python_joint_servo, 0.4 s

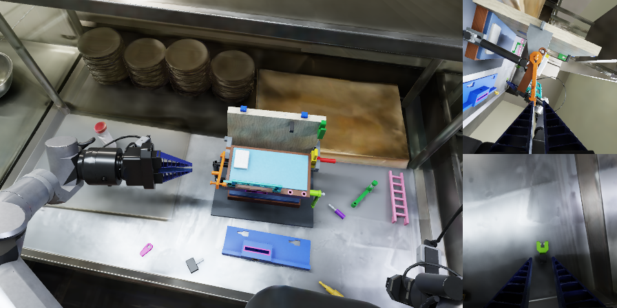R joints -18 -97 28 -140 -64 65 -21, 278 -325 19, 30 -4 -95, -14 -99 0, 31. L joints -66 79 -91 -63 -158 80 102, 430 221 183, 26 -96 -9, 40 2 92, 15. Camera 95 54 851, 50 10 -86, 19 -98 0
right.servo_j([-0.315, -1.688, 0.483, -2.439, -1.116, 1.143, -0.373])
right.gripper.move(0.031)
left.servo_j([-1.152, 1.371, -1.589, -1.105, -2.754, 1.403, 1.773])
left.gripper.move(0.015)

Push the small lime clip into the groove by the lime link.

right.servo_j([-0.314, -1.672, 0.493, -2.427, -1.099, 1.146, -0.377])
